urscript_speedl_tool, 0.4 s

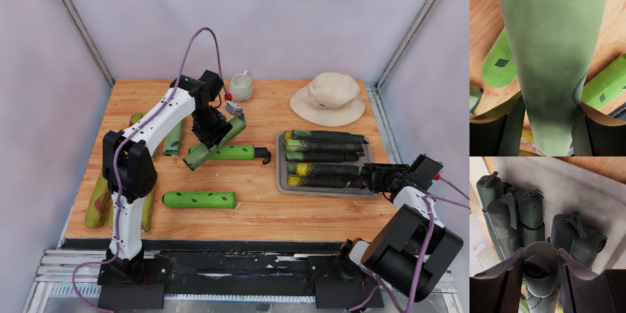R 420 778 397, 10 71 70, -2 70 -71, 33. L -94 733 472, 25 97 4, 61 -12 -78, 43. Camera 859, -1 86 51, 100 2 0

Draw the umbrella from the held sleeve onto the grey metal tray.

speedl(in_tool([0.000, -0.002, 0.000, 0.01, -0.01, 0.00]), a=5) # right
rq_move(225) # right
speedl(in_tool([-0.083, 0.093, 0.071, -0.01, -0.07, 1.14]), a=5) # left
rq_move(185) # left
